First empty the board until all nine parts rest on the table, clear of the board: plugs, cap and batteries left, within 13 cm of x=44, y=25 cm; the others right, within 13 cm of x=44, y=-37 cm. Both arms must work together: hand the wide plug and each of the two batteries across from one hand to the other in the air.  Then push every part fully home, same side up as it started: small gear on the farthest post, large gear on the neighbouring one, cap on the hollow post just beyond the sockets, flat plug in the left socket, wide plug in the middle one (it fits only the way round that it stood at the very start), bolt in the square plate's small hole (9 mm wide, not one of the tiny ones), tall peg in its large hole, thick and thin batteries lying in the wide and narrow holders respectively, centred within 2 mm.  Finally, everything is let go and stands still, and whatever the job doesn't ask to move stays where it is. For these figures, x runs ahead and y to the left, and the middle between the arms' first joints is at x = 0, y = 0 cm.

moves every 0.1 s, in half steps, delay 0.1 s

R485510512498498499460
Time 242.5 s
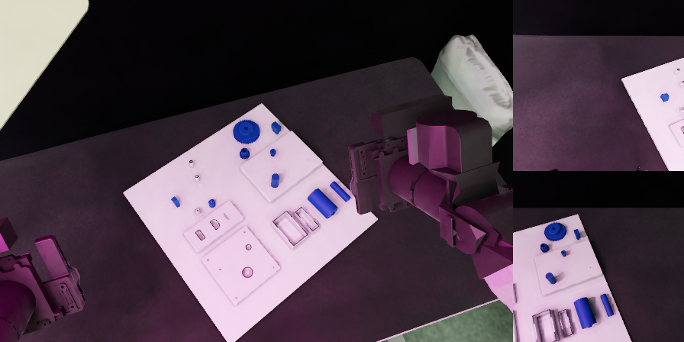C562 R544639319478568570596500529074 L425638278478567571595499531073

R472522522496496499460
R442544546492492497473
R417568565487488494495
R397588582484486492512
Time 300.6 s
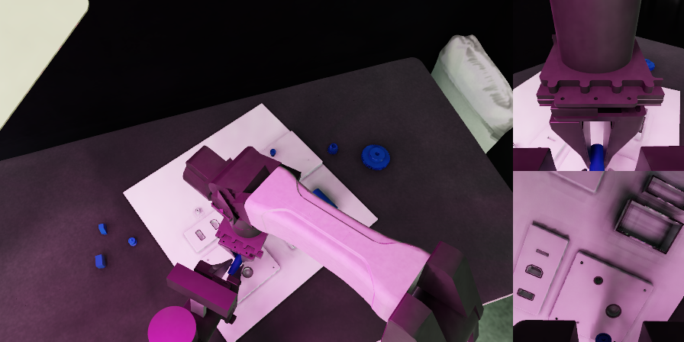C562 R491672297504599510589501454012 L488670293542525587590500456012

L500502500500500500489
L500500500500500500489
L500500500500500500489
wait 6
R500500500500500500522
R500500500500500500522
R500500500500500500521
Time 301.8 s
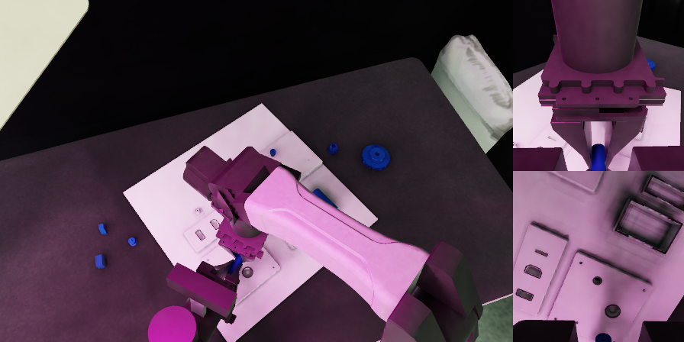C562 R491672297504599510589501454032 L488670293543526587590500456012

hold
hold
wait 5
R500474500
R500452500
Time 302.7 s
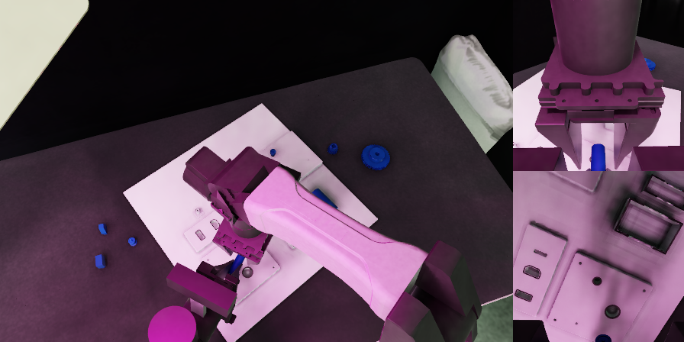C562 R491672297505599510589500454033 L488670293543526587590500456012

R503420511508494507500
R507404523515490513500
R527440559520472509500 L485502499500490500490
R542470590525454506500 L473506499500480500490
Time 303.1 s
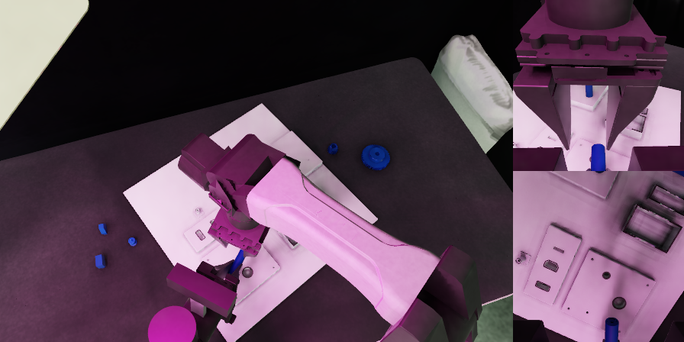C562 R490664299500599513590505457033 L488670293542526587590500456012

R553496625531442502500 L448512499500458500490
R552514646534434501500 L423520497500442500490
R545528648535428497500 L401532492498424499490
R540542646532426492500 L384534493501412498490
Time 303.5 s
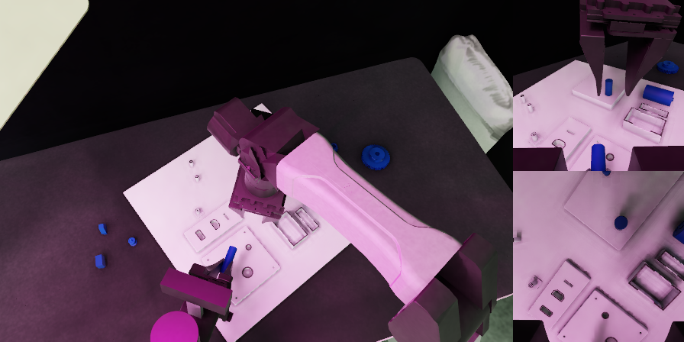C562 R499664317493597525598511483033 L481672293523526594597501476012

R533546640530428491500 L375536494501404498490
R530538637532430494500 L370544490501402498490
R525524627530436497500 L368548485498400499490
R522518617528440499500 L368542483500402500490
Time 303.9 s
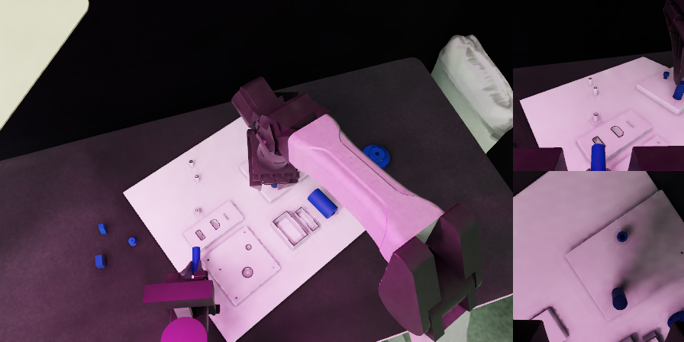C562 R505673336490594532599506515033 L465677294481526595598501520012

R518514605526448498500 L379530485503408499490
R516516592522454499500 L388520488504412499490
R513516574517462499500 L399522485502420501490
R510516565515468499500 L402530478497426501490
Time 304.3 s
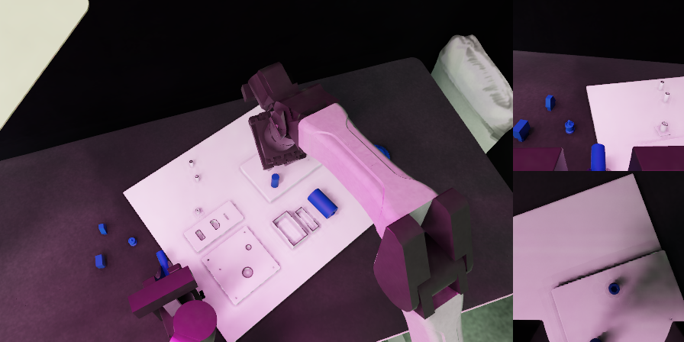C562 R508677348484592537593502536033 L451679295445523581582497557012

R506514546513476500500 L413538471492436504490
R502512532510484501500 L422540468491444503490
R499506523508490503500 L442544470490458505490
R501506517506494502500 L457546471492470506490
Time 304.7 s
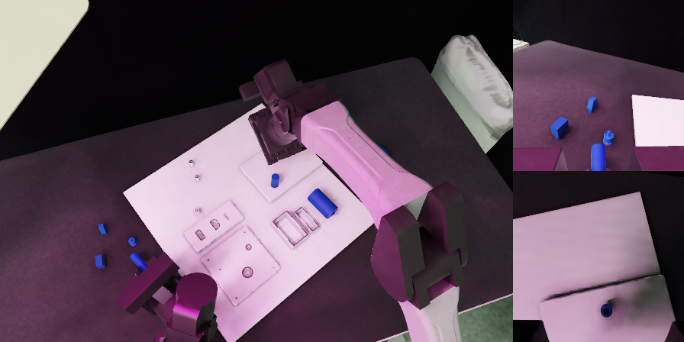C562 R508679352480590539590501544033 L442682294426523563564496577012

R504508512 L471544473492482506490
R506508508 L479538476492488504490
R506510506 L483528482495490503490
R507510504 L484524484495492503490
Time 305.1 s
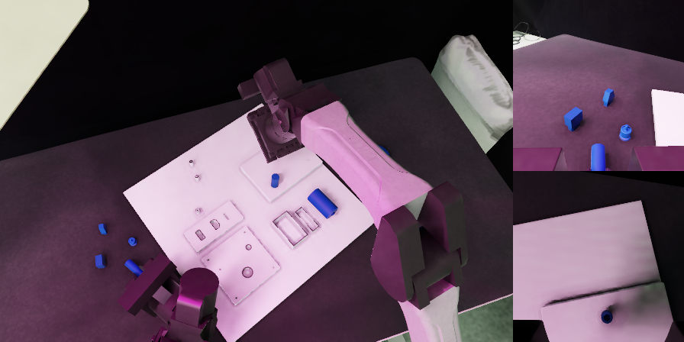C562 R508678353480589540589500545033 L440687293423524559560498580012

R507508504 L486520485495494503490
R507506504 L485514487497494503490
R503504503 L487510487497494503490
L487510487497494503490
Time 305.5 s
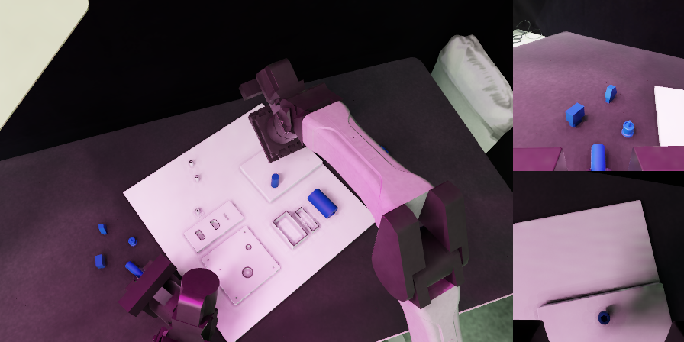C562 R509679354479589540589500545033 L440688293423524558560498580012

L487510487497494503490
R499504497 L487510487497494503490
R499504497 L487510487497496503490
L491506491
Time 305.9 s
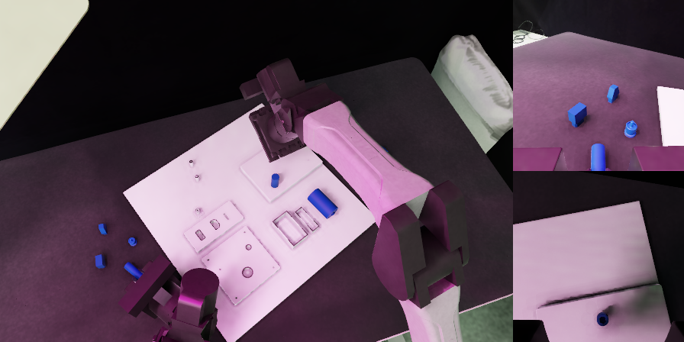C562 R509679354479589540589500545033 L439689292421524557558499581012

L494504492
L496504492
L498504493
L499504496
